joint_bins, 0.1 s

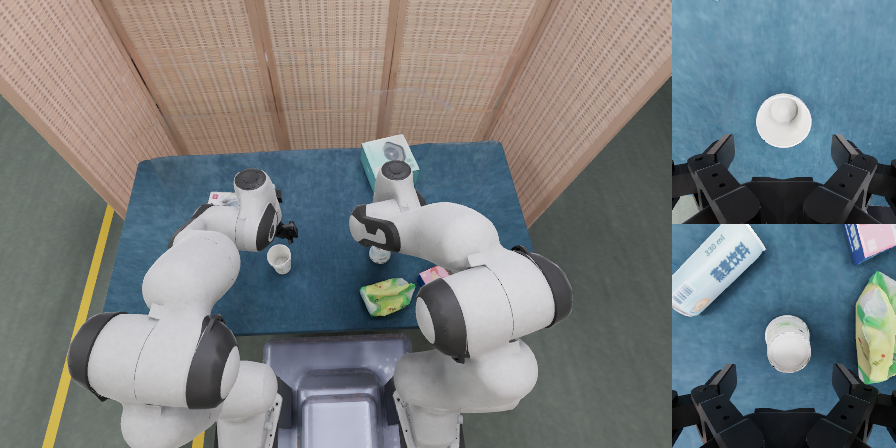R joints -6 -2 18 -145 1 143 56, 444 -155 139, -1 0 -100, -100 -2 1, 85. L joints -1 -13 -11 -151 -4 138 -58, 408 169 177, 0 -1 -100, 8 -100 1, 85. Camera -87 -11 1218, 47 0 -88, -3 -100 -2

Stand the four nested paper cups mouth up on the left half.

done
